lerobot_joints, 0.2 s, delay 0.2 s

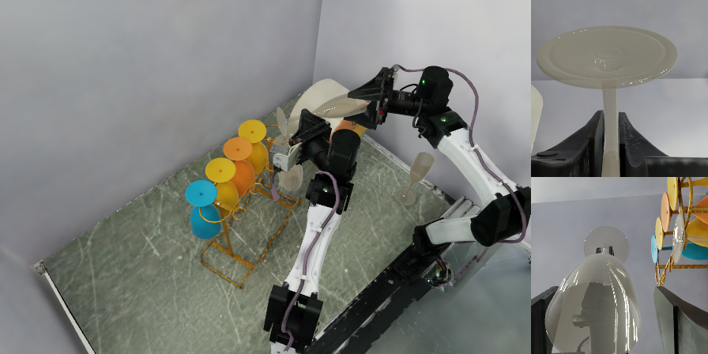R joints -18 65 67 -5 -54 90, 332 -251 438, 82 57 -2, -3 2 -100, 66. L joints -62 112 116 -6 -55 -90, 376 -126 448, 99 -11 -2, 2 -3 100, 9. Camera -65 369 1153, 43 -37 -82, -65 -76 0
{"right_j1.pos": -18.3, "right_j2.pos": 65.5, "right_j3.pos": 67.4, "right_j4.pos": -4.6, "right_j5.pos": -53.7, "right_j6.pos": 89.6, "right_grip.pos": 76, "left_j1.pos": -61.9, "left_j2.pos": 112.1, "left_j3.pos": 115.6, "left_j4.pos": -5.9, "left_j5.pos": -55.0, "left_j6.pos": -90.0, "left_grip.pos": 10}

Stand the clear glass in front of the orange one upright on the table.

{"right_j1.pos": -18.1, "right_j2.pos": 65.4, "right_j3.pos": 67.7, "right_j4.pos": -3.8, "right_j5.pos": -53.1, "right_j6.pos": 89.8, "right_grip.pos": 68, "left_j1.pos": -61.9, "left_j2.pos": 112.1, "left_j3.pos": 115.6, "left_j4.pos": -6.0, "left_j5.pos": -55.0, "left_j6.pos": -90.0, "left_grip.pos": 0}
